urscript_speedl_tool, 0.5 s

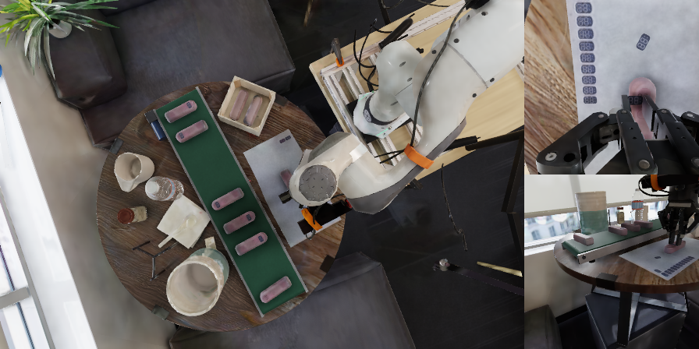R 110 920 27, 3 100 -1, -88 2 -47, 16. Camera 963, 0 100 8, 100 0 0

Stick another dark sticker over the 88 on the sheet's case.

speedl(in_tool([-0.001, 0.000, 0.001, 0.00, 0.01, -0.01]), a=5)
rq_move(255)
